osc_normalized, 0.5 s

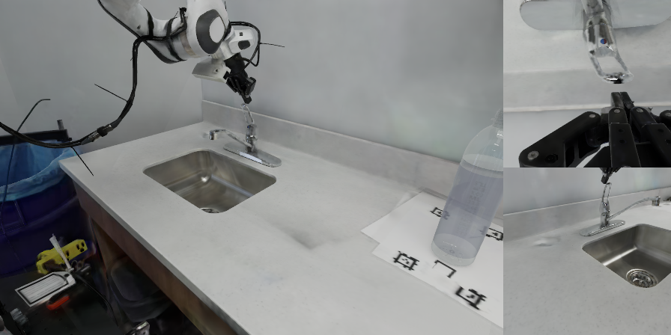R 781 120 196, 50 -3 -87, 8 100 1, 0. Camera 78 -481 404, 69 57 -44, 64 -77 0

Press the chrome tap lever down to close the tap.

[-0.003, -0.003, 0.000, 0.000, 0.000, 0.000, 1.00]
